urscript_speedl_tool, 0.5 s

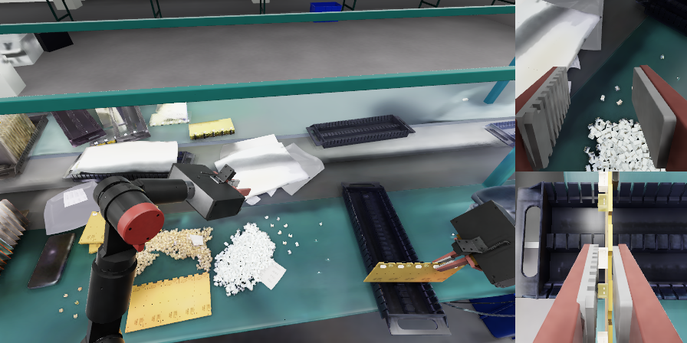R 414 542 246, -50 86 0, 0 -1 100, 6. L -44 448 396, 56 60 57, 71 0 -70, 32. Base. Head 0 45. Camera 685, 0 70 71, 100 0 0

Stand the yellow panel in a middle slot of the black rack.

speedl(in_tool([-0.003, -0.001, 0.005, 0.00, 0.00, 0.00]), a=5) # right
rq_move(255) # right
speedl(in_tool([0.000, 0.000, 0.000, 0.00, 0.00, 0.00]), a=5) # left
rq_move(138) # left
set_base([0.000, 0.000, 0.000])
set_head([0.00, 0.00])
